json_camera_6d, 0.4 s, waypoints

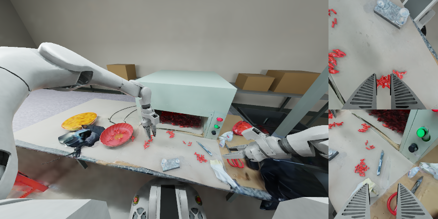R 382 257 548, -33 49 81, 81 -29 51, 72. L -91 202 688, 10 91 41, -69 36 -63, 36. Base. Camera 594, 0 -87 -50
{"right": {"position": [0.382, 0.257, 0.548], "rotation": [-0.479, -0.825, 0.300, 0.813, -0.288, 0.506], "gripper": 0.072}, "left": {"position": [-0.091, 0.202, 0.688], "rotation": [0.718, 0.223, -0.660, -0.689, 0.360, -0.628], "gripper": 0.036}, "base": [0.000, 0.000, 0.000]}

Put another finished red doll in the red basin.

{"right": {"position": [0.382, 0.258, 0.548], "rotation": [-0.479, -0.825, 0.300, 0.813, -0.288, 0.506], "gripper": 0.072}, "left": {"position": [-0.204, 0.174, 0.680], "rotation": [0.859, 0.103, -0.502, -0.492, 0.439, -0.752], "gripper": 0.029}, "base": [0.000, 0.000, 0.000]}
